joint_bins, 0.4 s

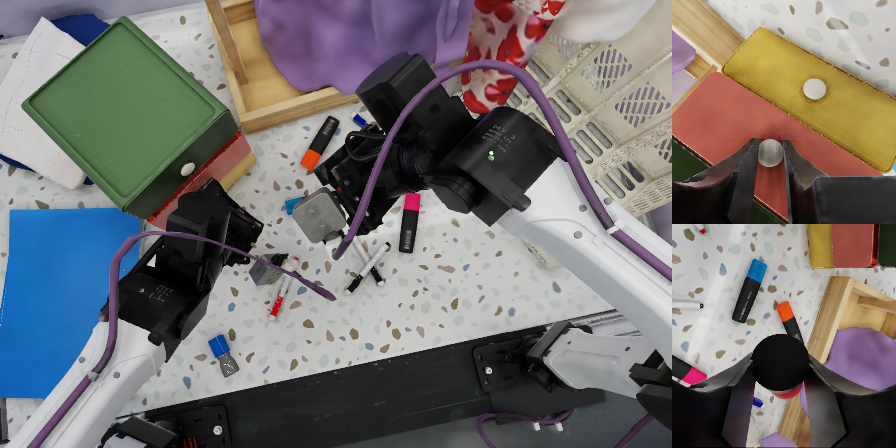R joints 33 92 86 -53 -26 -81, 308 -45 203, 13 63 -77, 82 37 44, 39. L joints -34 82 48 -16 -10 108, 349 145 114, 62 -21 -76, -47 67 -57, 21. Camera 147 -4 758, 18 -3 -98, -21 -98 0

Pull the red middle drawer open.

128 128 128 128 128 128 0 90 120 123 117 105 98 0
